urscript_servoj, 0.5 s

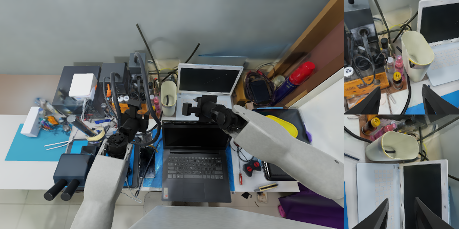R joints -20 -44 54 116 23 -39 29, 509 -43 301, 61 40 -68, 76 -6 65, 30. L joints -23 12 -5 -117 6 31 7, 481 179 271, 85 -24 -47, -27 -96 0, 50. Torso joints -39. Base. Head 0 64. Camera 160 58 916, 43 -1 -90, 2 -100 2
servoj([-0.3429, -0.7660, 0.9368, 2.0207, 0.4092, -0.6856, 0.5102]) # right
rq_move(169) # right
servoj([-0.3997, 0.2157, -0.0868, -2.0485, 0.1056, 0.5416, 0.1162]) # left
rq_move(114) # left
set_torso([-0.039])
set_base([0.000, 0.000, 0.0000])
set_head([0.0000, 1.1210])

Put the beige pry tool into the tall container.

servoj([-0.0810, -0.7336, 0.7606, 2.1018, 0.3142, -0.7100, 0.2710]) # right
rq_move(167) # right
rq_move(115) # left
set_base([0.000, 0.000, 0.0003])
